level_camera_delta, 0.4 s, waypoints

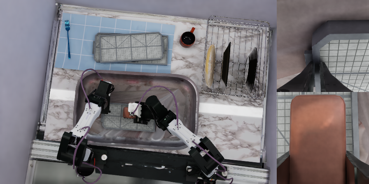R -19 1456 95, -81 58 7, 9 0 100, 52. L -178 1477 113, 1 100 8, 100 -1 -7, 7. Camera 1505, 0 99 14, 100 0 0

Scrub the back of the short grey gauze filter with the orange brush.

R498500496499499500460 L499507498499500500493
